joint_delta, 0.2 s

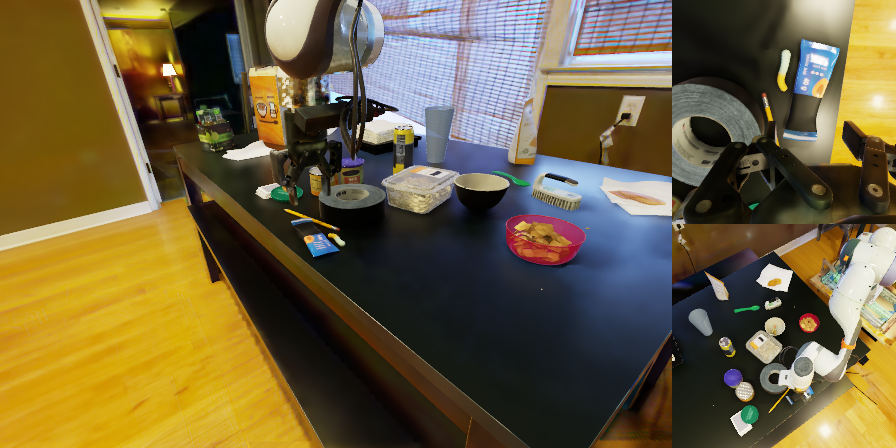R joints 17 45 -2 -92 3 139 17, 673 191 90, 2 3 -100, 5 100 3, 71. Camera 170 510 324, 72 -54 -45, -62 -78 -6

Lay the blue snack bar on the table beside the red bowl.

R517528490540495474540499
